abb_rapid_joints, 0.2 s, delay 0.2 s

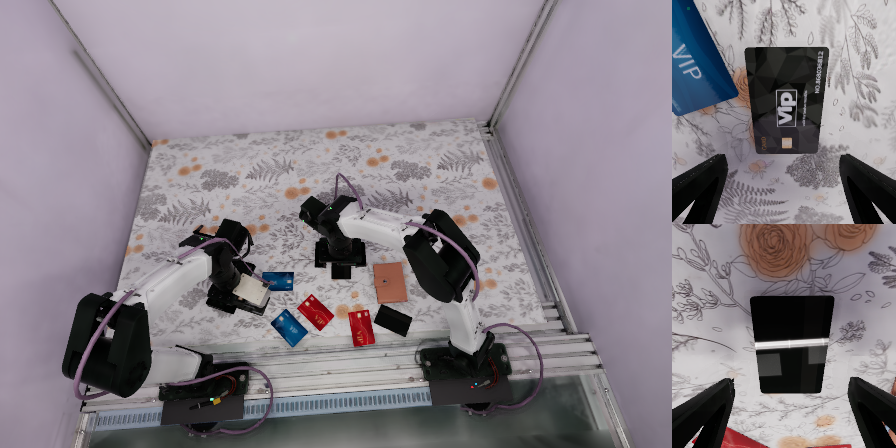R joints 47 117 86 -59 0 49, 260 -32 34, -2 -1 -100, -6 -100 1, 80. L joints -20 81 44 -53 0 92, 199 232 37, 0 0 -100, -93 37 0, 81. Camera -119 -12 912, 50 -1 -87, -7 -100 -2
T_ROB_R: MoveAbsJ [46.8,117.3,85.8,-59.3,-0.4,49.5], vmax, fine, tool0;
T_ROB_R: g_MoveTo 79.7;
T_ROB_L: MoveAbsJ [-20.3,81.2,44.3,-52.9,-0.5,91.8], vmax, fine, tool0;
T_ROB_L: g_MoveTo 80.6;

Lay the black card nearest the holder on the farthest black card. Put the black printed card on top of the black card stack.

T_ROB_R: g_MoveTo 80.5;
T_ROB_L: MoveAbsJ [-20.3,81.6,44.5,-53.8,-0.4,91.8], vmax, fine, tool0;
T_ROB_L: g_MoveTo 80.2;
